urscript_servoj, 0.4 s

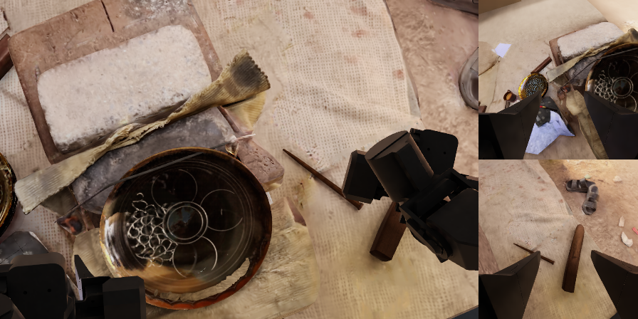R joints 15 73 31 -23 22 45, 267 -228 181, 47 -27 -84, -57 -82 -6, 64. L joints 8 55 66 -52 12 22, 278 232 419, 76 -11 -65, -27 -95 -16, 56. Camera 93 97 1193, 27 -11 -96, -38 -92 0
servoj([0.2533, 1.2698, 0.5350, -0.4015, 0.3893, 0.7925]) # right
rq_move(64) # right
servoj([0.1388, 0.9634, 1.1444, -0.9058, 0.2115, 0.3893]) # left
rq_move(90) # left

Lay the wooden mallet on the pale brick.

servoj([0.2747, 1.6335, 0.3944, -0.0927, 0.3791, 1.1070]) # right
rq_move(82) # right
servoj([0.1388, 0.9629, 1.1431, -0.9058, 0.2115, 0.3888]) # left
